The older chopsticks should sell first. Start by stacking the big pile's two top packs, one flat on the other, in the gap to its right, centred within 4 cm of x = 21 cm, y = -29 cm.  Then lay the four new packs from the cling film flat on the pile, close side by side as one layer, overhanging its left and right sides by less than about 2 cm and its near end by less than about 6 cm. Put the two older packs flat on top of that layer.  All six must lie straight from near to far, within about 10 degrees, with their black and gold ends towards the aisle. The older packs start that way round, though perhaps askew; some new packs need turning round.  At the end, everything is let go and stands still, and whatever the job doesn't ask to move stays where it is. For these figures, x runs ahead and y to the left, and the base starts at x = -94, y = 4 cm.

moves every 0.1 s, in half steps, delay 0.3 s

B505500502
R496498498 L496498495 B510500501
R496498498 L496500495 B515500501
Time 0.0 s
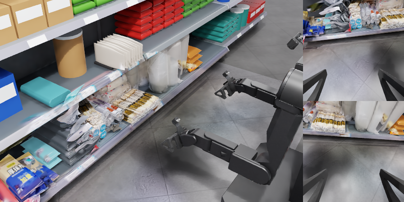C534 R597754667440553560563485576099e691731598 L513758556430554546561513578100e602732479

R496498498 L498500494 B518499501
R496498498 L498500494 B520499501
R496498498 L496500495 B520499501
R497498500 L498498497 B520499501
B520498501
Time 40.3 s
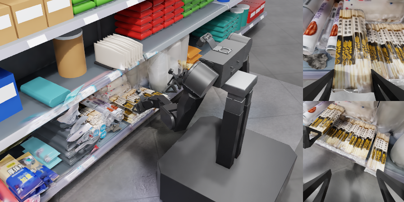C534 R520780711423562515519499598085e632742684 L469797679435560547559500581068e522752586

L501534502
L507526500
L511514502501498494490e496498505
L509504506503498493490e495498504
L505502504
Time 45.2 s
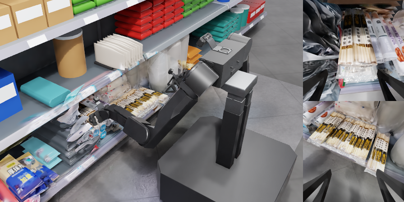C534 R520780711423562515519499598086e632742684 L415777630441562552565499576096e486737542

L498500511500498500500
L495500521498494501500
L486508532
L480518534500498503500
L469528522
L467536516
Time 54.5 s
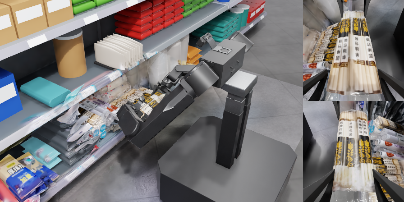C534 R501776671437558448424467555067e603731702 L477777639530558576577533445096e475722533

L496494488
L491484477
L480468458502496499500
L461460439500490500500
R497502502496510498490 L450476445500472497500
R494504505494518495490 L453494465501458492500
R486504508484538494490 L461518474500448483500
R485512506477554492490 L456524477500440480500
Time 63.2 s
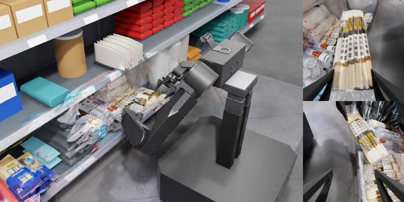C534 R508770676436556447424467556080e611726706 L472778638515555582589529465068e482728527

R506502518 L507496513499516506490
R506502518 L504494512502508503490
R506502518 L498494511
R503502515 L496494508
R500500507 L496494508
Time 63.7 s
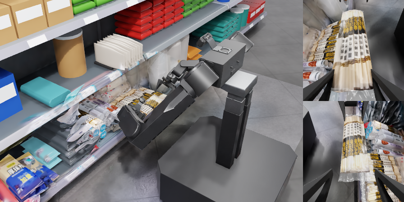C534 R508770677437557447424466555080e611725707 L477778638529558576577533446068e476723532

R498498504 L496494508
L496494508
L496496508
L497496507
hold
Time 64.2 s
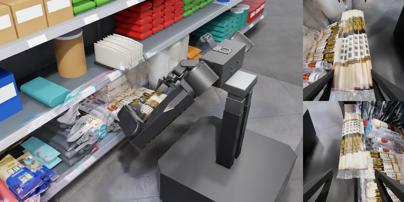C534 R509771678437558448424466555080e611724707 L477778639529558576577534445068e476723532

hold
hold
R490510493501498502517
R481518487501498502517
R471526474500498500510
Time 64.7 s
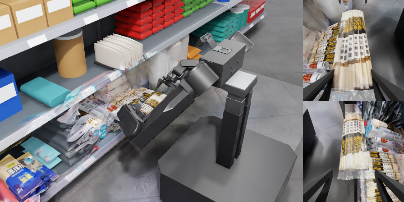C534 R509771678437558448424466555080e611724707 L477777639529558576576534445068e476723533

R461528456
R464524457
R472520468
R484512482
R491506487
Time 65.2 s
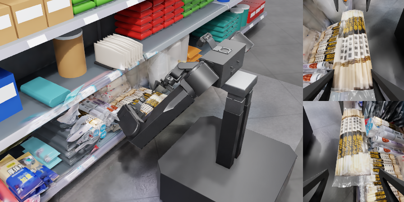C534 R504775676437558449424465555096e607726706 L477777640529558576576534445068e476723533

R493502487
R493500487
R495502486
R494500485
R495500486
R496500491
hold
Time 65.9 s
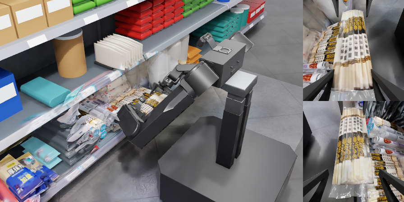C534 R502777675437558449424466555096e604728705 L477777640529558576576534445068e476723533

hold
R499500498501500502460
R499500498501500502460
R500500497500500500460
R502502499500500500460
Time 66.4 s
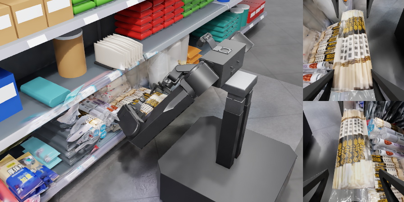C534 R501777674437558449424465555089e604728704 L477777640529558576576534445068e476723533

R502500499498500501460
R502502499500500500460
hold
hold
hold
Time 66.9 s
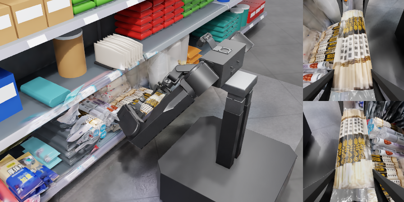C534 R501777674437558449424465555068e603728704 L477777640529558577576535446068e476723533

hold
L500502500499500498530
L500502500500500500530
L500502500500500500526
L499502498500500500507
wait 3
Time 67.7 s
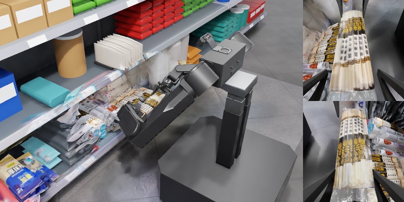C534 R501777674437558449424465555068e603728704 L477777640529557576576534445096e475723533

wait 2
L495494486
L491484474
L482470454499496498500
L468458439499492498500
R499502506496510498490 L458474449500474497500
R498502511492520496490 L459494468501460492500
R497504520483540493490 L469520473501450484500
R494510526477556492490 L461526476502440482500
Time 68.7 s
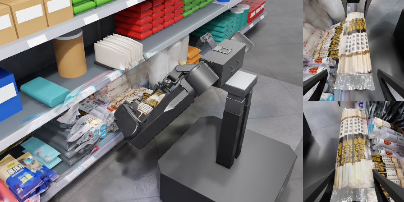C534 R501777674436559450424465555067e604729704 L471771633525557578580533450096e475720526

R493510525474564491490 L454524477503436483500
R492510523470568489490 L457522482504436482500
R488504524471568494490 L466518490506438481500
R487502527474568494490 L469518495506440481500
R485502533478568496490 L464516494508438480500e561568523
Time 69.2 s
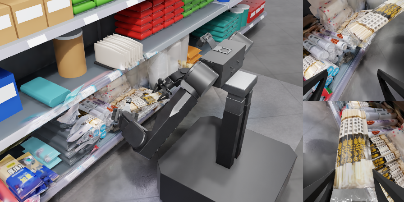C534 R499780684423560479462483591067e611738694 L453775626482556581597522506096e486727518

R480502537481568501490 L460518492508436480500e561568537
R476504545488568501490 L458522493509436481500
R475508550491568501490 L453526492504438482500
R474520546494558502490 L440534502501450484500
R477536544494550499490 L430536519502464489500
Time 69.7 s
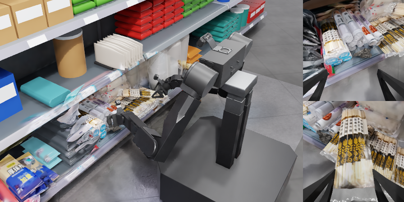C534 R496781696423562517519497598067e610750678 L441778625451557565583507556096e496740524

R479554535496530498490 L415524529500478497500
R474562526497514500490 L416522531500490500500
R487562517498506497490 L441528518
R493552510495504496490 L463528507496496495500
R495526504 L490520503
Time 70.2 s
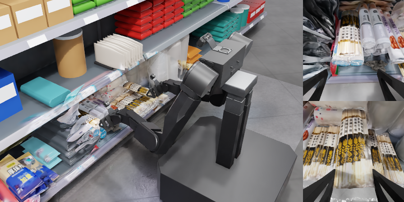C534 R491788707435560546557499582067e598756665 L424784630437560548561500580096e497745541

R490506503 L500508503
R487496502 L502502503
R488494501 L504500505
R491496501 L502500503
R491498501 L504500505
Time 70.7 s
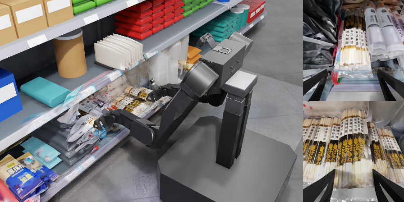C534 R492795708437563546559499581067e595756665 L419788630437562546559501581096e493743546

R491498501 L502500503
R496498501
hold
hold
hold
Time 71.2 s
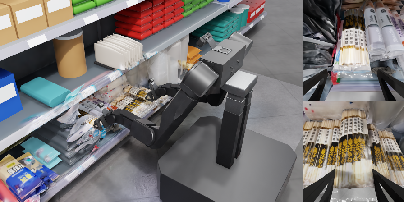C534 R490794708437562546559500581067e594755665 L419788631437562546559500581096e493743547

R503510498498498494490 L490506510
R505520494496498491490 L480512520501500502500
R504524495497498492490 L467524526
R502526496498498494490 L460532524
R498524497 L466538515
R494520495 L474536509
R489512488 L490528500
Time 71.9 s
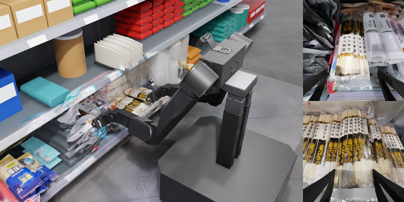C534 R491798707440567544559500581067e594755665 L414789636436560548560499580096e490741553

R488504484 L499518496
R491500487 L502510496
R494500492 L503508498
L503508498
L503508498
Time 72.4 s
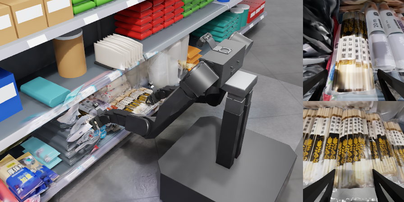C534 R490801706440567543559500581067e592755665 L410793638436561547559499581096e487739559

L500508497
L500506497
hold
hold
hold
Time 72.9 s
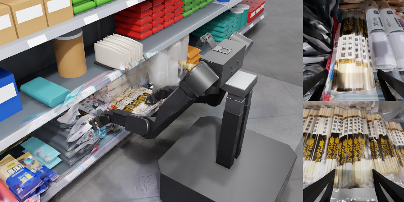C534 R490801705440567543558500581067e592755664 L410794638436562546559500581096e487739559

R498500501500500500514 L500500500500502500460
R498500501500500500514 L500500500500502500460
R500500500500500500513 L499500498500500500460
R502504499 L498500497500500500460
R503506498 L498500497500500500460
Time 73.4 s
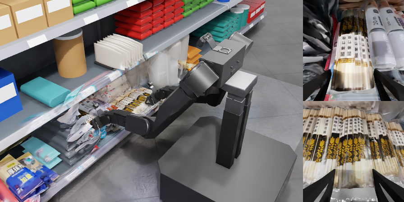C534 R489800705440567543558500581077e592755664 L411794638437562547560500580068e487739559

R503506498 L498500497500500500460
R503504498
R503504498
R503504498
R513490493 L500488493
R523476491 L501476484
R539448482 L522464469
R556440479503496500500 L545464453
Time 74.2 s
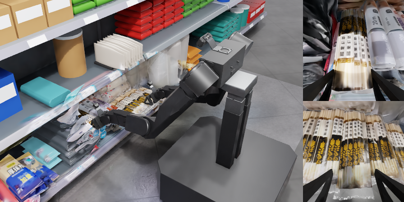C534 R489800705440567543558500581079e593755665 L411794638437562547560499580068e488739557

R551442475504476505500 L581462442
R536450472506458508500 L597448440504504505490
R535456467507444507500 L595442464505522514490
R537460456509434506500 L583446482504536516490
R539462462515428507500 L572464500500550517490
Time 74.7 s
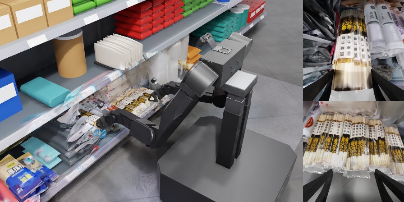C534 R496789698434566535548501588079e603756665 L423788629439565546560499580068e493743545

R535466470519428509500 L569474514500562520490
R531472485525428507500 L572492517497564517490
R520464493527426510500 L569498514494562516490e474466467
R517464503529428509500 L566496516496562518490e469466481
R524478505529430506500 L555486522498562521490
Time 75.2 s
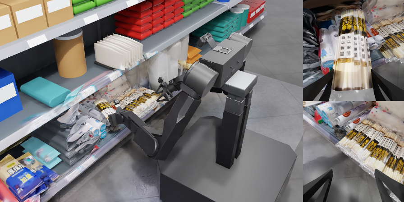C534 R503780684420559492485493599079e618746684 L443779629456556570587507549068e496741526

R521482505525440507500 L548486519496562522490
R516484508521452505500 L546490516497560520490
R511490509514468502500 L549496517496560518490
R507494513510480500500 L547498518496560518490
R508500514506492498500 L536496516497550517490
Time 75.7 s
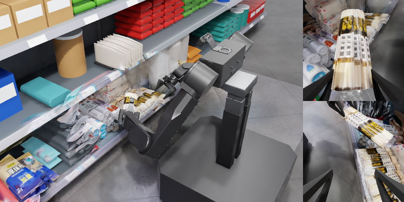C534 R507771678433556452429469563079e613730703 L465778635499553585596523487068e486731524

R506502518 L528496515498540514490
R504502516 L521498512497528510490
R504500516 L511498509497518507490
R506500515 L504498509501508504490
R504500516 L501498509
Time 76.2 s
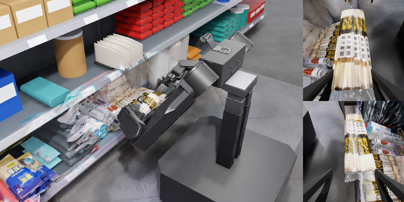C534 R507770677437557447424466555079e610726706 L476777638528557577579532447068e477724531

R504500512 L500498507
R500500507 L500500507
L500498507
L500500507
L500500507
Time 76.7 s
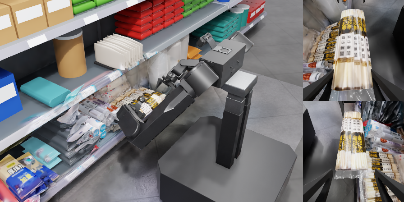C534 R508770679437558448424466555079e611725707 L477777638530558576576533445068e476723532

L498498504
hold
hold
hold
hold
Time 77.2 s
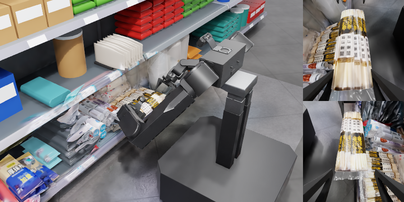C534 R508770679437558449424466555079e611725707 L477777639530558576576533444068e476723533

hold
R495506489501500502517
R489512478501502502517
R480522465500500500510
R471530452
R471532452
R480526465
R493518483
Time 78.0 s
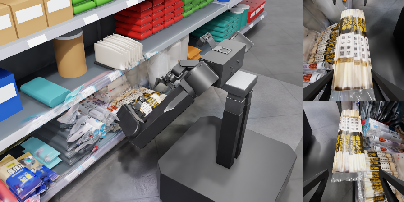C534 R506771678436559451425465556096e610726706 L477777639530558576576534444068e476723533

R496512488
R498508487
R497506485
R497506485
R497506485
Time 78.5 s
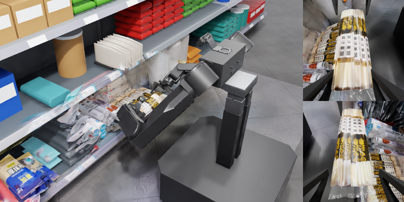C534 R503775675436559450425466556096e606729704 L477777639530558576576534444068e476723533

R498506487
R500504493
R500502497
hold
hold
R500502497
